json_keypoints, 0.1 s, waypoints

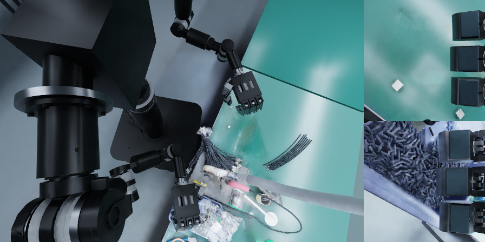R 316 -452 16, -12 -19 -97, 28 93 -22, 14, tips -111 -72 125, -90 -88 120, -67 -106 120, -45 -125 114. L 453 88 103, 0 12 -99, 92 -38 -5, 31, tips -112 68 129, -100 102 127, -78 123 128, -54 140 120. Base. Camera 253 -315 920, -6 31 -95, 98 19 0
{"right": {"points": [329.9, -428.6, 132.5, 311.3, -467.6, 19.3, 320.7, -436.1, 11.9], "thumb": [-111.0, -72.4, 124.6], "index": [-90.5, -88.2, 120.0], "middle": [-66.9, -106.1, 120.3], "ring": [-45.1, -125.0, 113.6]}, "left": {"points": [453.6, 73.3, 222.3, 476.9, 78.5, 101.9, 429.7, 97.7, 104.5], "thumb": [-112.1, 67.6, 129.3], "index": [-100.5, 102.4, 127.3], "middle": [-78.1, 122.9, 127.9], "ring": [-54.5, 140.2, 119.9]}, "base": [0.0, 0.0, 0.000]}

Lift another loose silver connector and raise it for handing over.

{"right": {"points": [331.5, -428.7, 132.4, 312.5, -467.2, 19.1, 321.8, -436.1, 11.8], "thumb": [-110.5, -72.7, 124.4], "index": [-90.6, -88.3, 120.0], "middle": [-67.1, -106.4, 120.4], "ring": [-45.2, -125.1, 113.6]}, "left": {"points": [453.9, 74.0, 222.0, 476.7, 79.2, 101.6, 430.1, 98.3, 104.2], "thumb": [-112.5, 68.2, 128.8], "index": [-100.2, 102.0, 126.9], "middle": [-77.8, 122.4, 127.6], "ring": [-54.2, 139.8, 119.7]}, "base": [0.0, 0.0, 0.001]}
